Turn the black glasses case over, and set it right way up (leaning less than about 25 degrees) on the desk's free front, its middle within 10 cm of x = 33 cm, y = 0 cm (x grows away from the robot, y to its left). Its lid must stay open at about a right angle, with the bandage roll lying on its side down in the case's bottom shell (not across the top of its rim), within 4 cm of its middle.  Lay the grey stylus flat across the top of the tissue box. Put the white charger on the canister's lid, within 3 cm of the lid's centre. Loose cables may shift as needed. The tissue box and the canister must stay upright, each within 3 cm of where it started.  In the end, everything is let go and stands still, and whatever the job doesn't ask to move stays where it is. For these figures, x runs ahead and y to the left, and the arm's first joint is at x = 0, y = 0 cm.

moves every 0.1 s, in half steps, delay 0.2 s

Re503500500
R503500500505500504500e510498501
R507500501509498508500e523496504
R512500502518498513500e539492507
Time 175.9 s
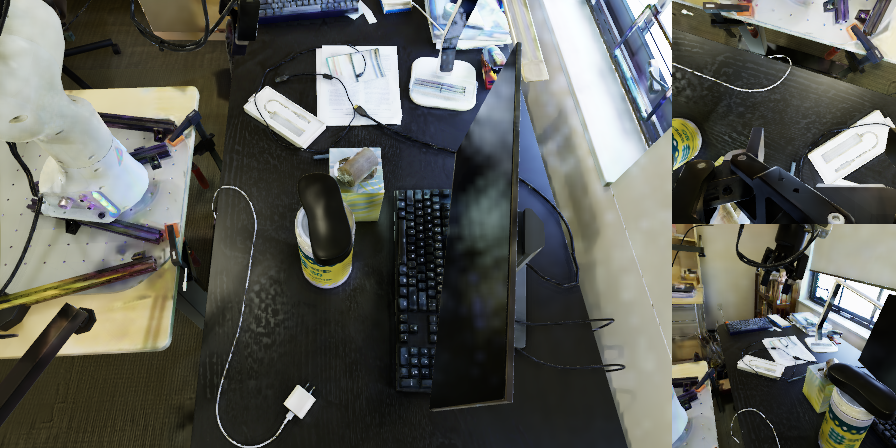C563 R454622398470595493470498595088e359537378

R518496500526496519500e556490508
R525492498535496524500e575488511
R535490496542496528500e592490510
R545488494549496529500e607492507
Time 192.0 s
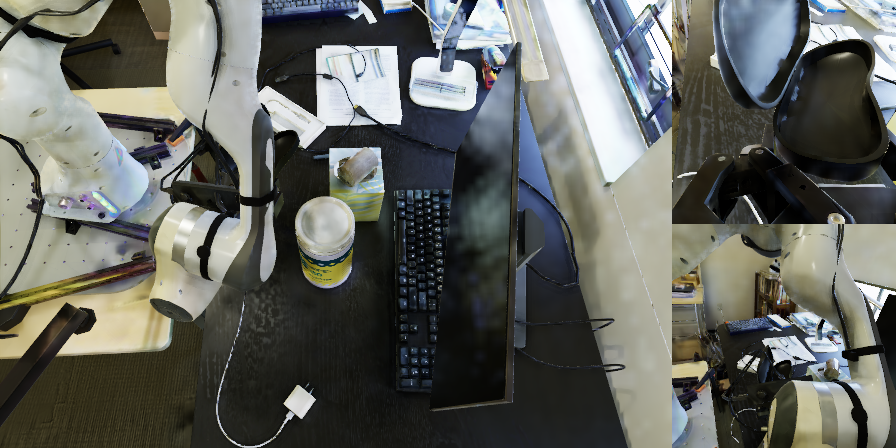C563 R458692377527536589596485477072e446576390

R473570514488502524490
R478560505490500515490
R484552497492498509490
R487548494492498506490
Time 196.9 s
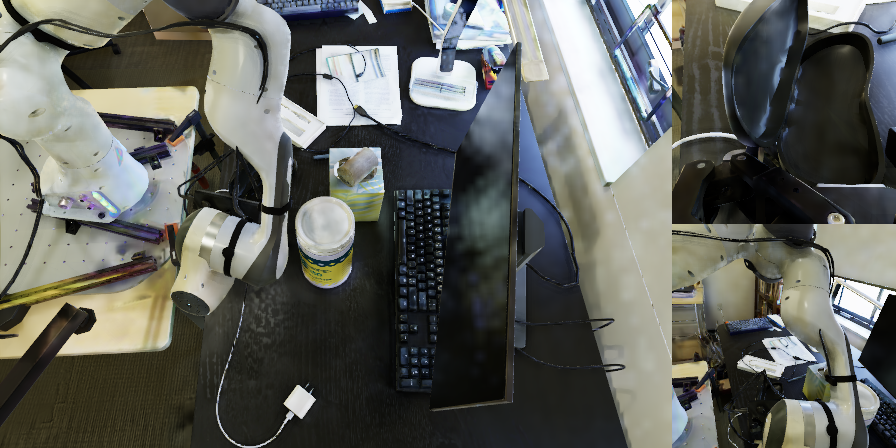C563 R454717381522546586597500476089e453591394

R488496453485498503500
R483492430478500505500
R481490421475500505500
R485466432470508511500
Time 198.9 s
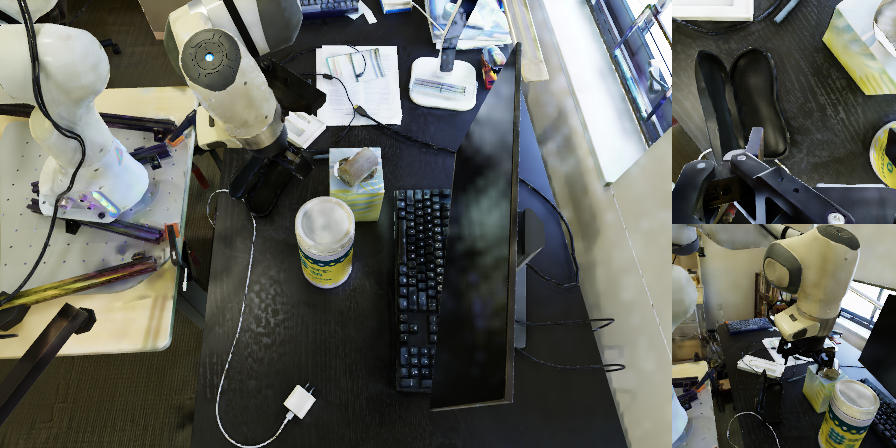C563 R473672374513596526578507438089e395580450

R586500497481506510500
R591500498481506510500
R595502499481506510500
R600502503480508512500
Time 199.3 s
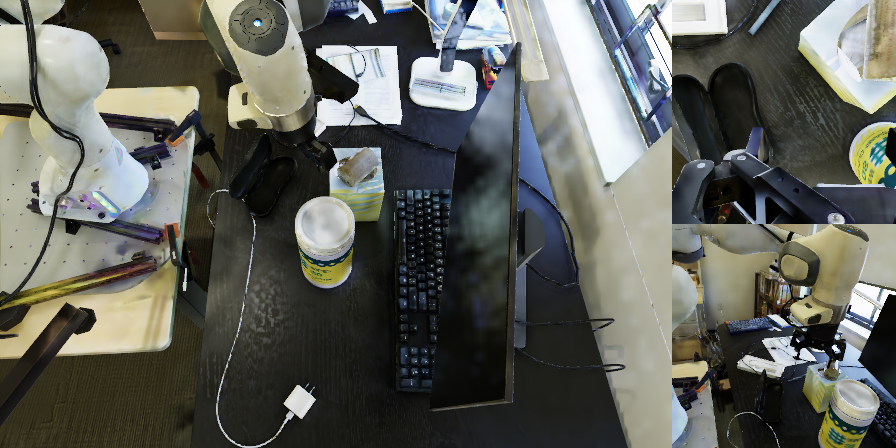C563 R485670375509598517574505433089e399585452

R587504503482506509500
R580506502484504510500
R568508500485502508500
R562508501488502508500
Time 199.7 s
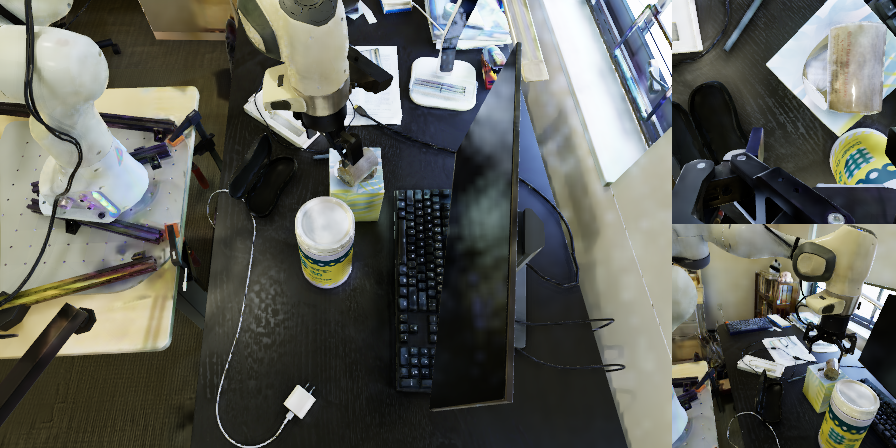C563 R495669377506599510570502429089e404589452

R556508503491502508500
R547510503494502508500
R541512504494500508500
R536512504496500507500
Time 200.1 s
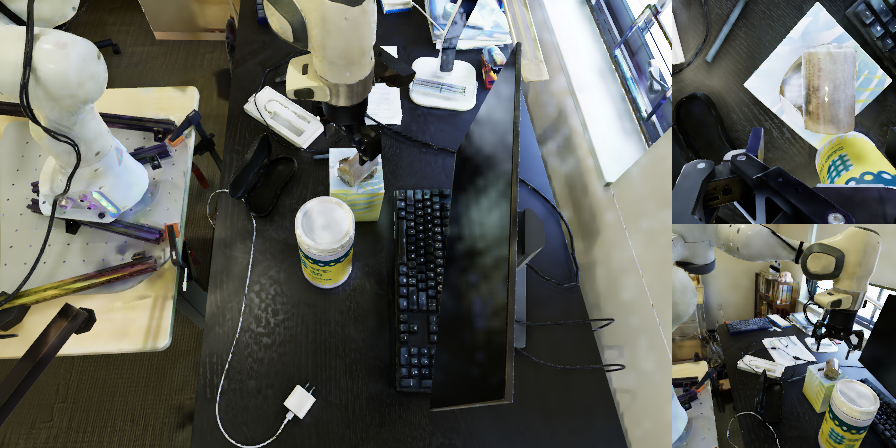C563 R502668377504600504568500427089e408592452

R532512506496498507500
R529512506496498507500
R529512506496498507500
R523514507498498506500
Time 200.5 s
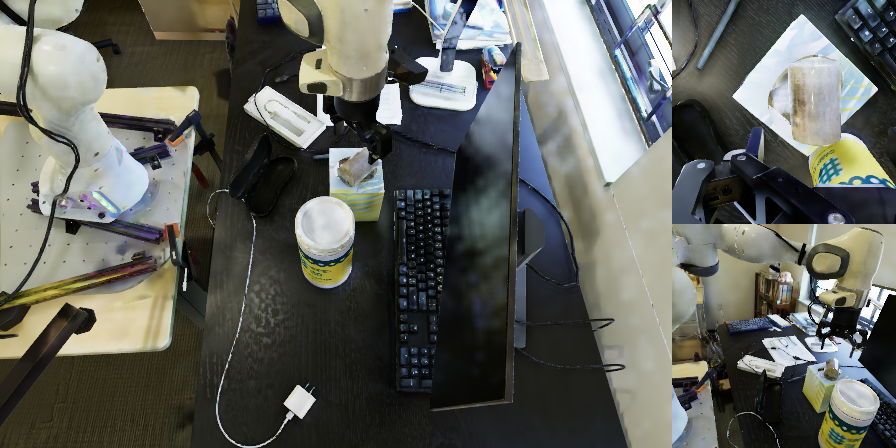C563 R507667377503600501567499426089e410594451

R517516504500498506500
R512516505500496506500
R510516503500496506500
R509514505502496504500
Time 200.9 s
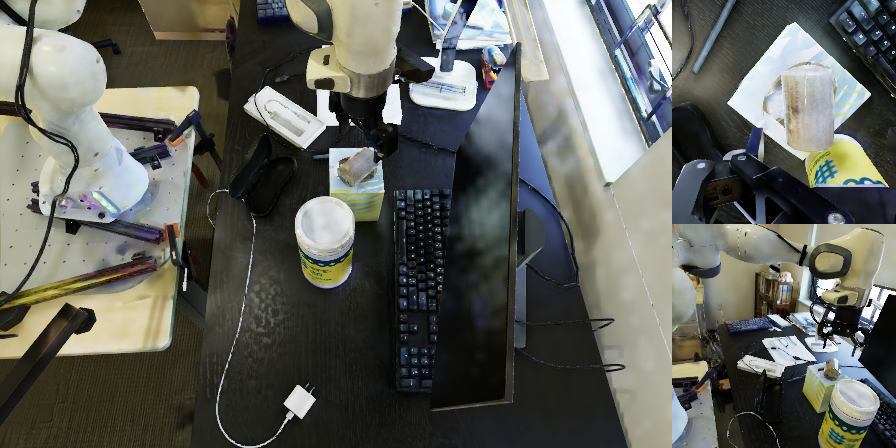C563 R509667377502600499566498425089e412595451

R509514505502496504500
R507514504
R507510501
R504504501
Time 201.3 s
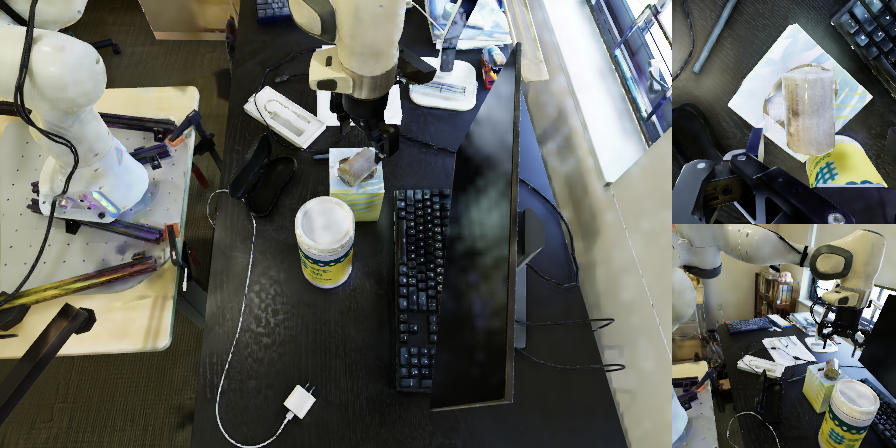C563 R509668378501600500567499425089e412595450

hold
hold
hold
hold
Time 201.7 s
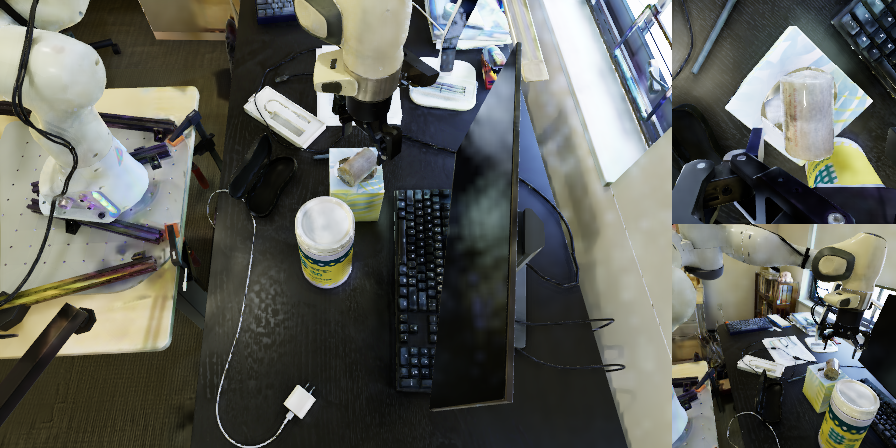C563 R510669378500600500567500426089e414595450

R496522502500496500483
R494542500500494500483
R493554499500494500487
R495546496
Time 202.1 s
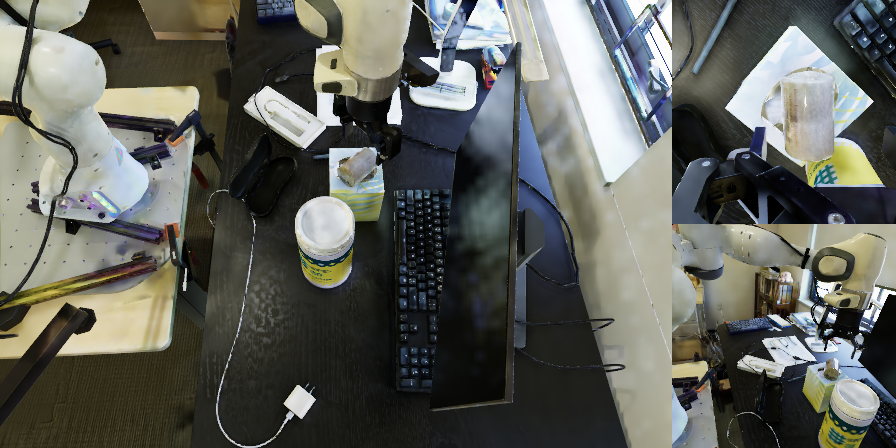C563 R510670378499600500567500426080e414596450

R498540490498496496500
R500534487498496493500
R500532487499496492500
R500530487498498493500
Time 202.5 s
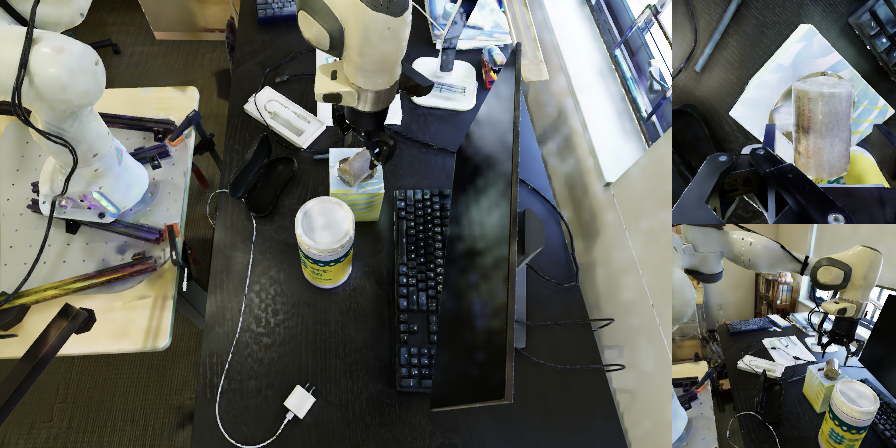C563 R509677379497600500569503428071e414598450

R500526487498498493500
R502524488498498493500
R502524488498496493500
R502524488498496493500
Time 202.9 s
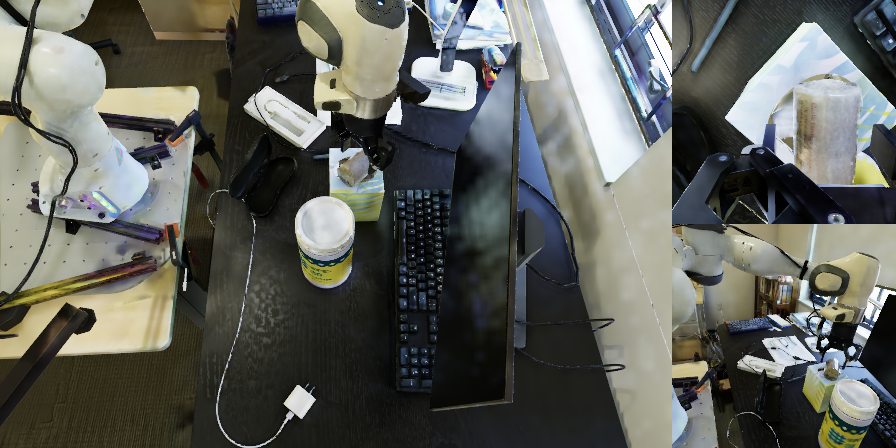C563 R508681379497600500570502429071e415600451

R502518488498498493500
R502512488498500493500
R502508488499500492500
R502506488499500492500
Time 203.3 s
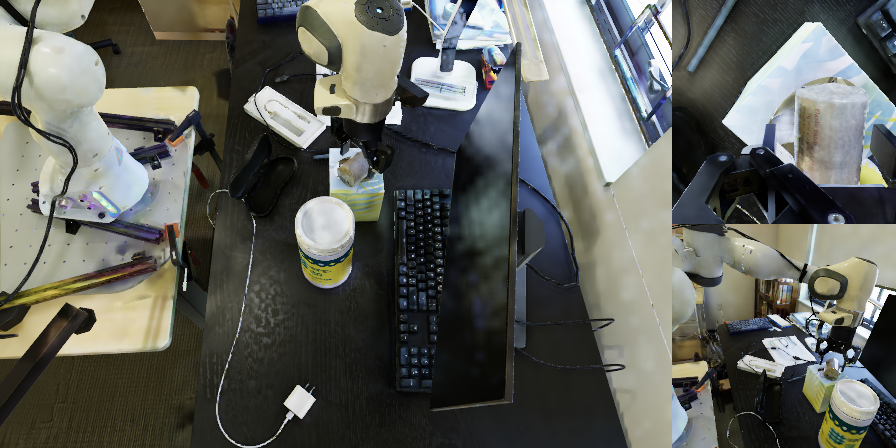C563 R508683379497600500571502429071e415601451

R502504488499500492500
R502504488498500493500
R501504493
hold
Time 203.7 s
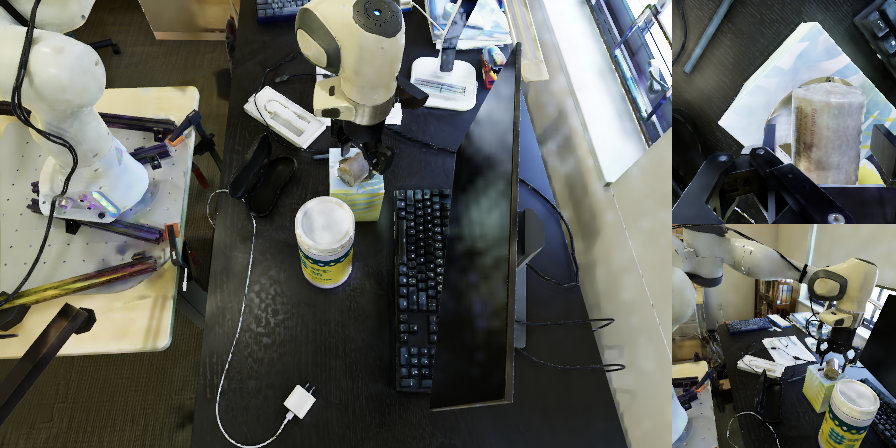C563 R508684378498600500571501429071e415602451

hold
R497498503
R499498504
R499498504
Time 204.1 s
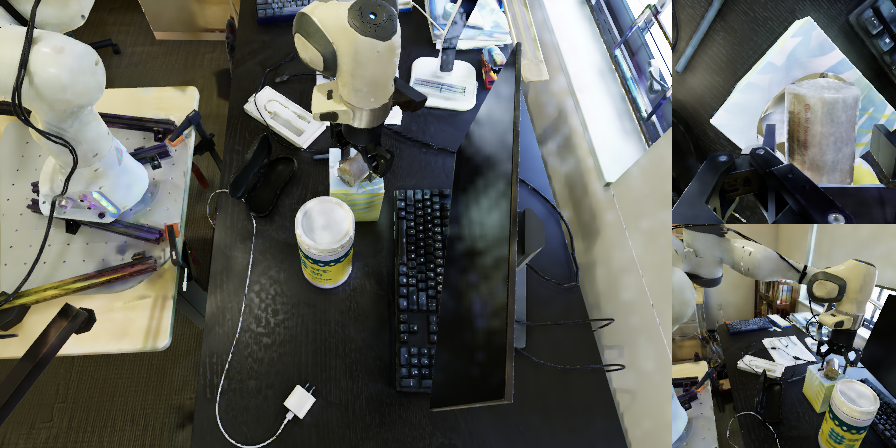C563 R508684377500600499570500429071e415602451

hold
hold
hold
hold
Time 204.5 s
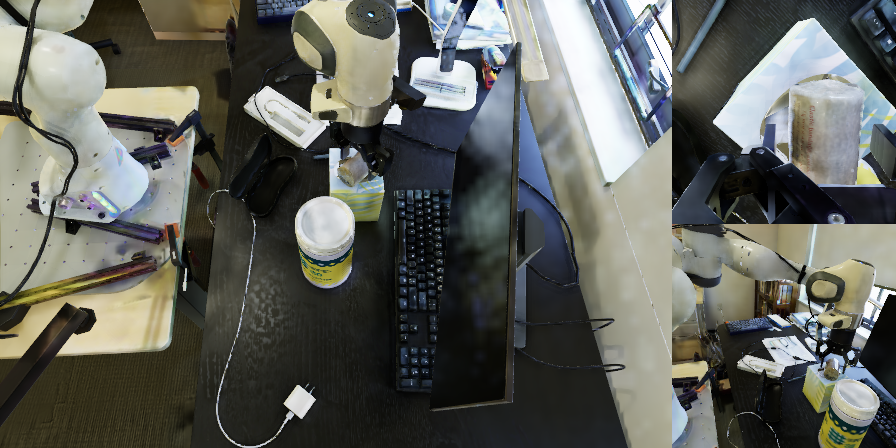C563 R508684378500600499571499429071e414602451

R500498500500500500460
R500498500500500500460
R500498500500500500460
R500498500500500500460
R500498500502500501460
